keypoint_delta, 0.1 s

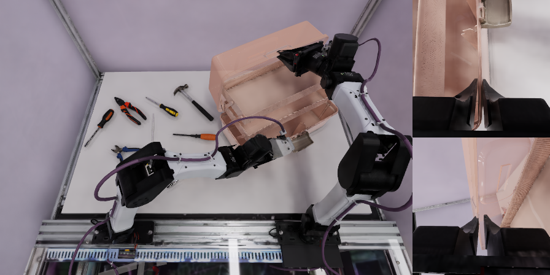R 238 531 629, -47 26 84, 12 96 -23, 10. L 190 756 390, 67 52 53, 39 35 -85, 10. Camera 858, -2 86 51, 100 2 0

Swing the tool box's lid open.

R511506551549543509546522507 L509500472509501476521509462
